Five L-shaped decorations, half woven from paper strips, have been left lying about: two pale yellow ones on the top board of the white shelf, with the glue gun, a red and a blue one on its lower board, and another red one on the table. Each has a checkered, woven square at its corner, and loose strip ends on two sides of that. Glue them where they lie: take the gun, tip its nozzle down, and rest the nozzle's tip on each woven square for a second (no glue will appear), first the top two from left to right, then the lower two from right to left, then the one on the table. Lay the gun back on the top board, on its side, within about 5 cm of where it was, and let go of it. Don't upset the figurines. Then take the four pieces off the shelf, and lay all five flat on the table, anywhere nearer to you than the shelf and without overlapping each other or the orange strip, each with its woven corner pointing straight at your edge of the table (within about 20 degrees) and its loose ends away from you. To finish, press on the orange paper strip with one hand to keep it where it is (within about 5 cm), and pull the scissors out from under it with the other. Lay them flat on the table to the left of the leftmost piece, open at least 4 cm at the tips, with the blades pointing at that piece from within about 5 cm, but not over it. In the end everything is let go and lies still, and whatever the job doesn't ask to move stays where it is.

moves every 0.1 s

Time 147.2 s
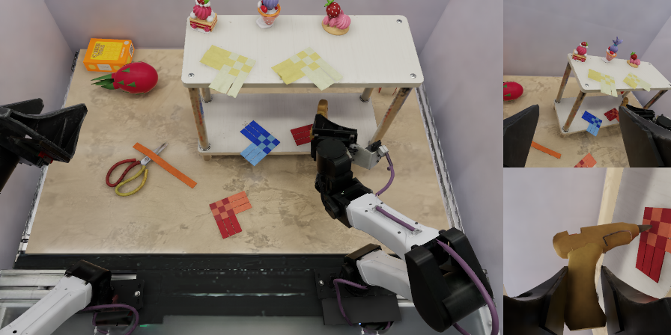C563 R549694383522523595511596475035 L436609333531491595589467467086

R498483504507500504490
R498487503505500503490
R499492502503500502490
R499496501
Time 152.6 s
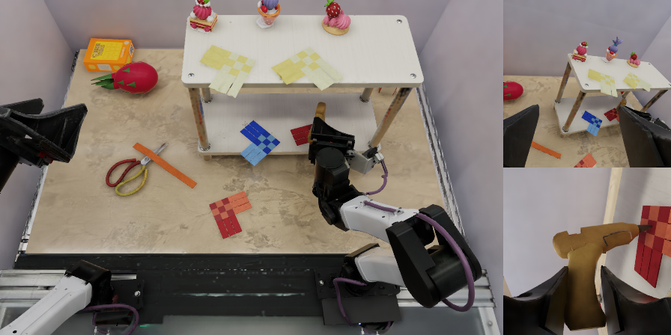C563 R549699384522517596507598481035 L436609333531491595589467467086

R499489503503500501490
R499487503504500502490
R499486503504500502490
R499486503504500502490
R499486503505500502490
R499485503505500502490
R499478503505500502490
R499472503505500502490
R494462502505498503490
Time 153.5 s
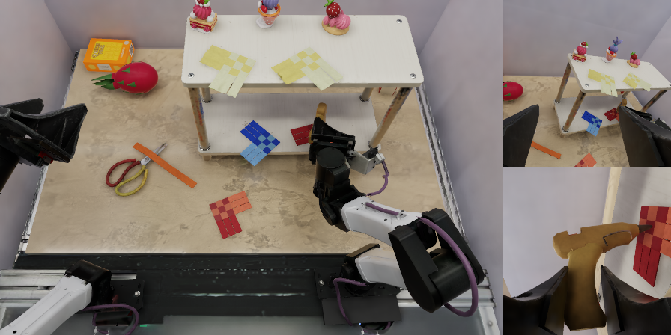C563 R549699383522519596508598479035 L436609333531491595589467467086

R489453502505495503490
R476452500506489505490
R467458496505483506490
R457471492503478506490
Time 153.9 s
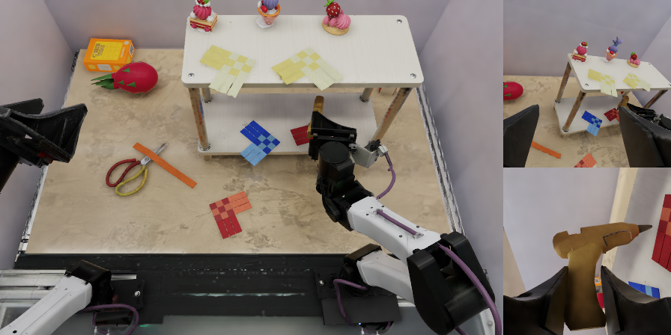C563 R545691382514519597508598480035 L436609333531491595589467467086

R450479489502474506490
R447477489503473507490
R449473489504474509490
R458469492506479509490
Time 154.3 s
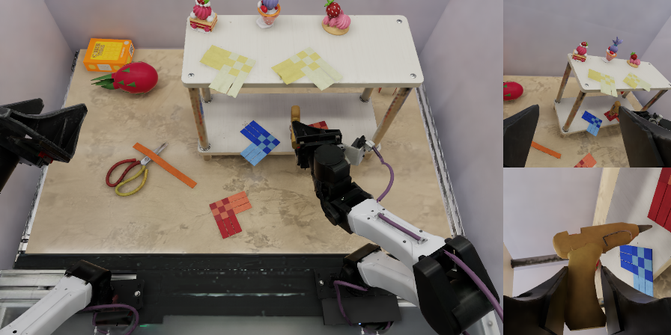C563 R533695378491526596512596475035 L436609333531491595589467467086

R464467494507482510490
R468466496508484510490
R471466497508486510490
R475466498509488509490
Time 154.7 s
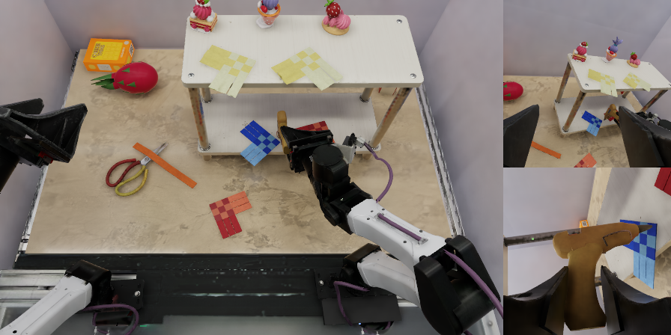C563 R526695375477528593512596474035 L436609333531491595589467467086

R479468500509491509490
R482471502509493508490
R485473503509495508490
R486475504509496508490
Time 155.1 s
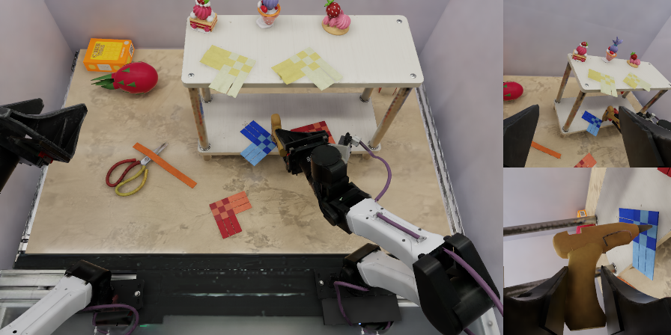C563 R524697374472529592513596474035 L436609333531491595589467467086

R488475505510497508490
R490476505510497508490
R491476504510498508490
R493476503510498508490
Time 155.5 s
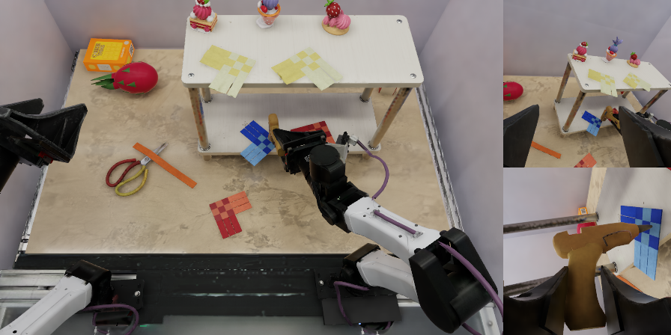C563 R522697374471528591512596474035 L436609333531491595589467467086

R494475503510499507490
R494475503509499507490
R494476503509499507490
R494476503509499507490
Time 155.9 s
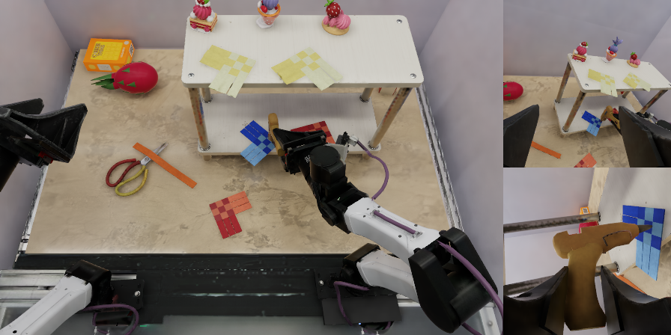C563 R522696374470526592511596476035 L436609333531491595589467467086

R494477503508499506490
R496481503507499505490
R497485502505499504490
R498488502504500503490
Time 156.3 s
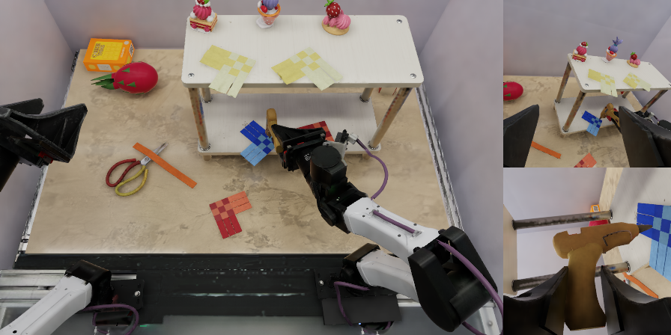C563 R521692375469520593508598481035 L436609333531491595589467467086

R499493501502500502490
R500496501
hold
hold
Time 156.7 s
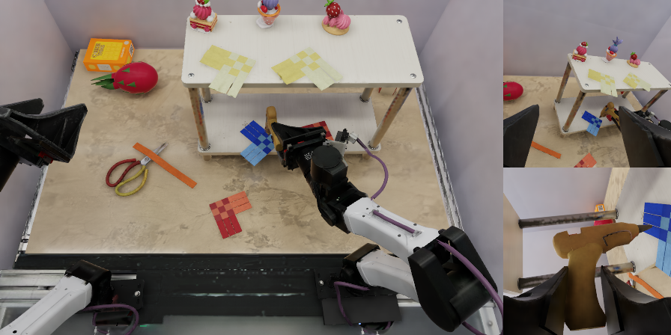C563 R521691375468519593506598482035 L436609333531491595589467467086

hold
R500503500
R500506500
R500511500
R500516500
R501515499
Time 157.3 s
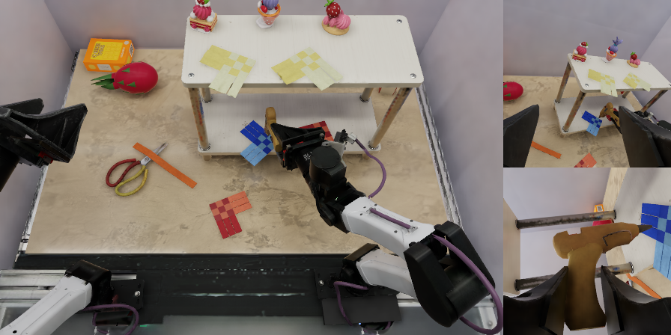C563 R520693375468519593506598482035 L436609333531491595589467467086

R501515499
R501510499
R501508499
R501510498
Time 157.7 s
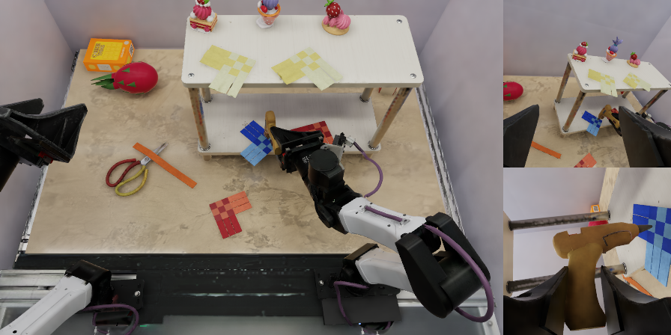C563 R520696375468519593506598482035 L436609333531491595589467467086

R502510498
R501509498
R501508499
R501507499
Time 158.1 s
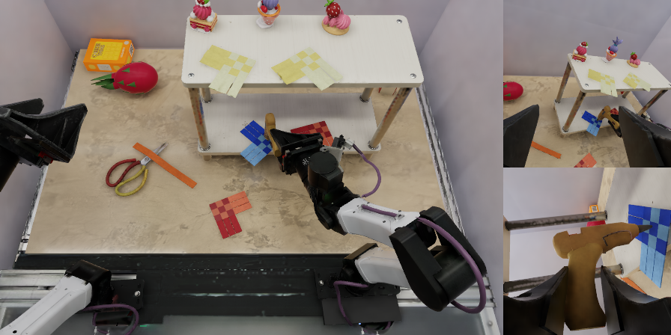C563 R520698375468519593506598482035 L436609333531491595589467467086

R501506498
R502505498
R502504498
R502504498
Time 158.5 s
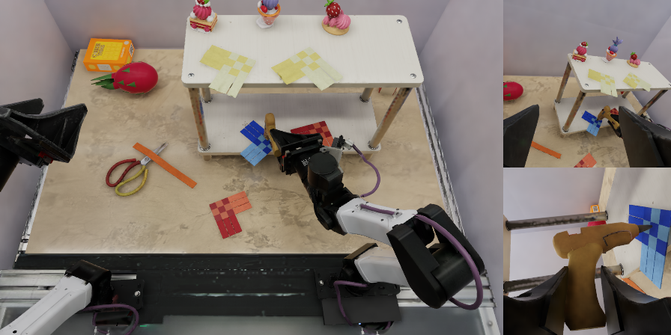C563 R520698376468518593506598483035 L436609333531491595589467467086

R502505498
R502505498
R502505498
R501503499
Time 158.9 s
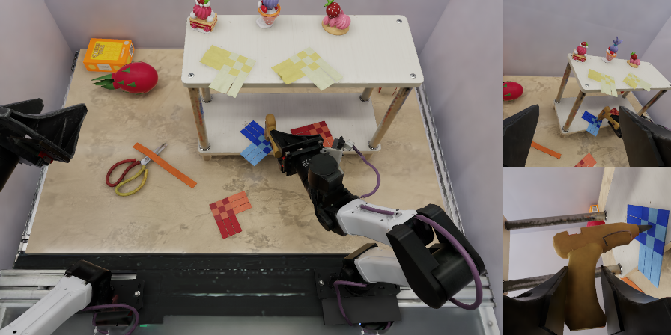C563 R521699375468518593506598483035 L436609333531491595589467467086

R501502499
R500502500
R500502500
R500502500
R500502500
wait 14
R500500500
R500498500501500500490
R500494501502500501490
R500490501503500502490
R499488502504500502490
R499487502504500503490
R499487502504500503490
R499486502505500503490
R499486502505500503490
R499485502505500503490
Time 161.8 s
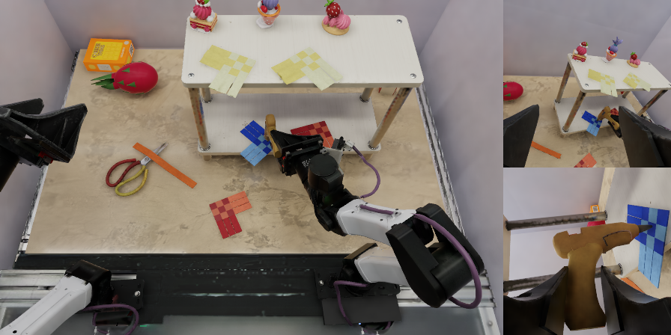C563 R521699375468518593506598483035 L436609333531491595589467467086

R499477502505500503490
R499470501505500503490
R496460497504497503490
R492451494504494503490
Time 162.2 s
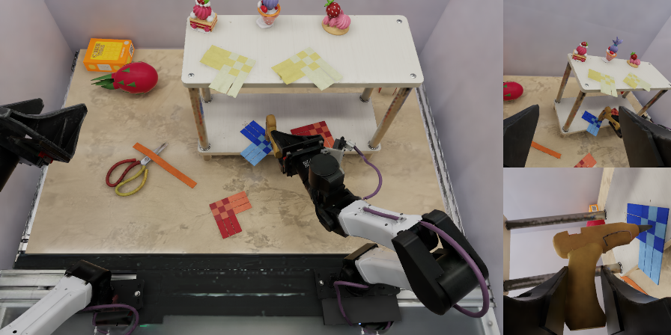C563 R521697374468519593506598482035 L436609333531491595589467467086

R483453486503487504490
R475463476501481504490
R469481468498475502490
R466491463496472501490
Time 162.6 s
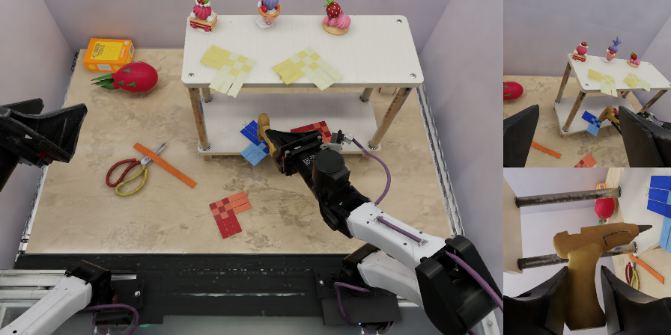C563 R516690368455519587507598482035 L436609333531491595589467467086

R465494462495471500490
R465494461496470501490
R464496461496470500490
R465497462497470500490
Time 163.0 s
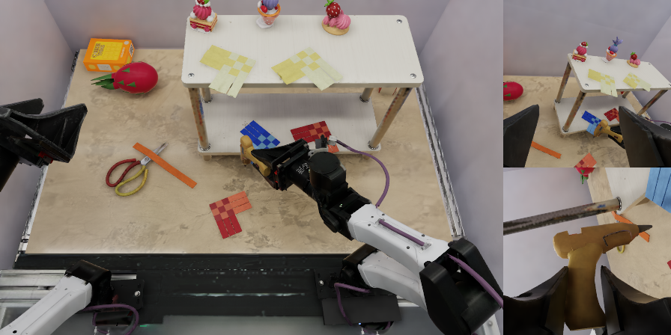C563 R507696358435529571514595474035 L436609333531491595589467467086

R465500463498470499490
R467501466498472499490
R474496474500478500490
R478492479502481501490
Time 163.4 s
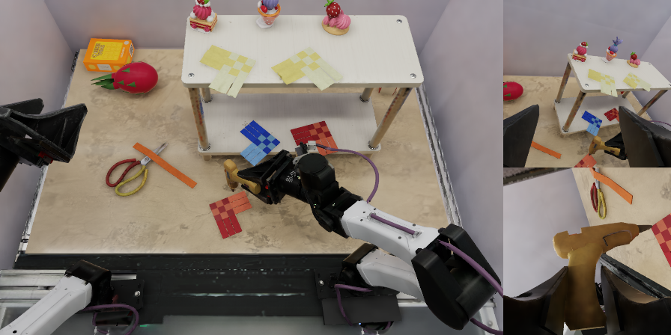C563 R499703348423538552524592469035 L436609333531491595589467467086

R481489484503483503490
R482489487504485503490
R484488490504487504490
R486484493506489505490
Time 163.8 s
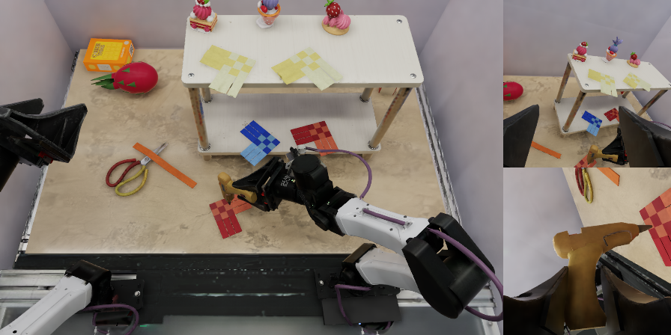C563 R497708343419542541530589466035 L436609333531491595589467467086

R488482496507491506490
R489482499508493506490
R490484499508493506490
R491484499508494506490
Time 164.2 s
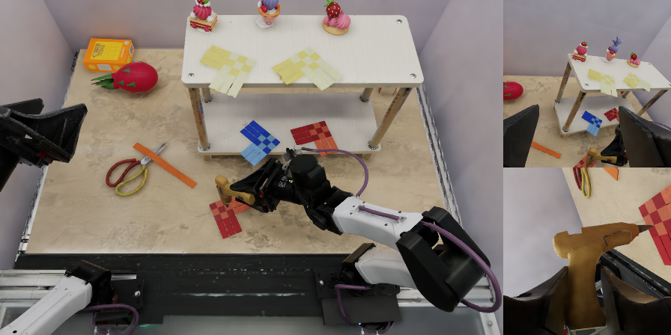C563 R495709343418542538530590467035 L436609333531491595589467467086

R492486499507494506490
R493488499507495505490
R494489499507495505490
R495488498506496505490
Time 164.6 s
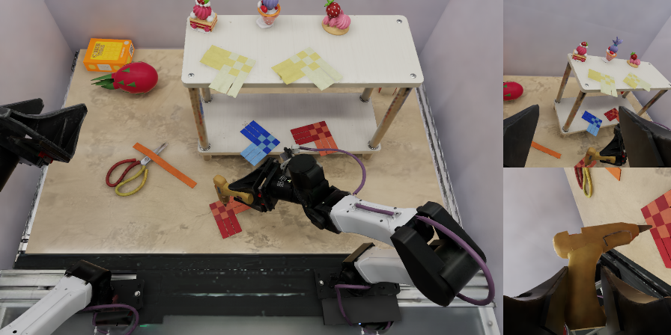C563 R494709343417540538530590469035 L436609333531491595589467467086

R496487498506496505490
R497487497506496504490
R497488497505496504490
R497488497505496504490
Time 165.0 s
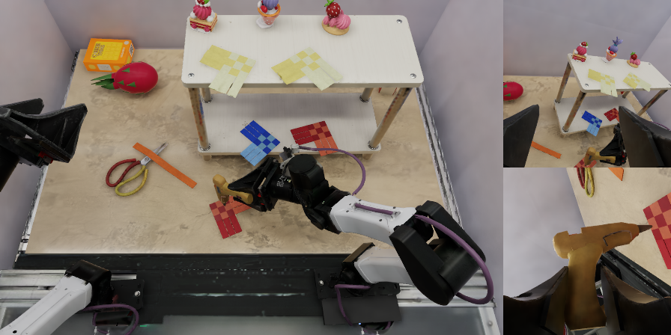C563 R494708343416539538529591470035 L436609333531491595589467467086

R497489497505497504490
R498491498504497503490
R499494499503499502490
R500496500
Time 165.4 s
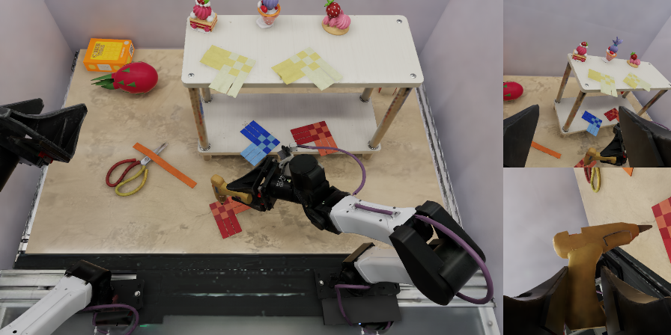C563 R493706342414536537527593474035 L436609333531491595589467467086

R500497501
hold
hold
hold
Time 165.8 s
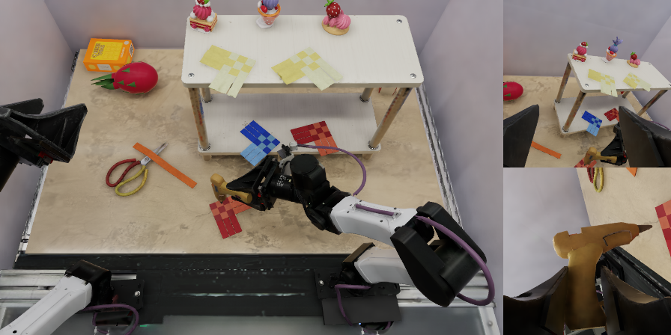C563 R493706342414534537527593475035 L436609333531491595589467467086

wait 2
R501504500
R501507501
R501513501
R500517501
R499516502
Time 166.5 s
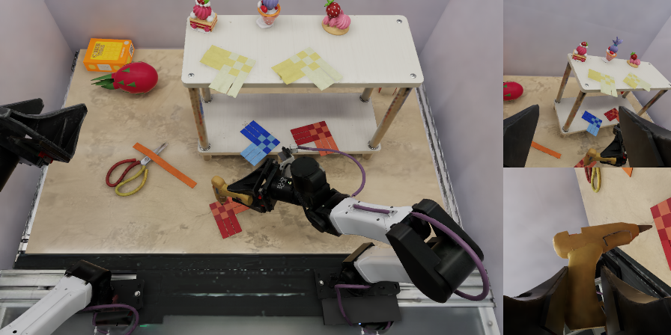C563 R494709342414535537527593475035 L436609333531491595589467467086

R499515502
R499510503
R499508503
R499511502
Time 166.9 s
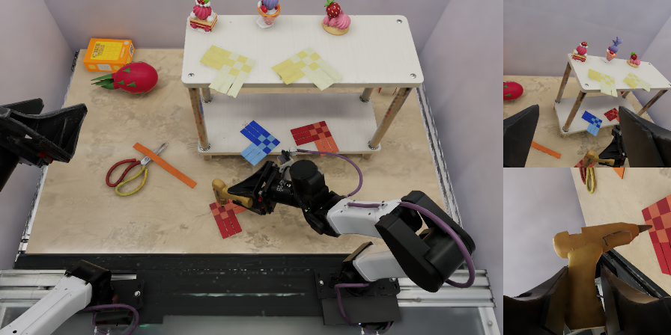C563 R494711342414535537527593475035 L436609333531491595589467467086

R499512502
R499510502
R499509502
R499507502
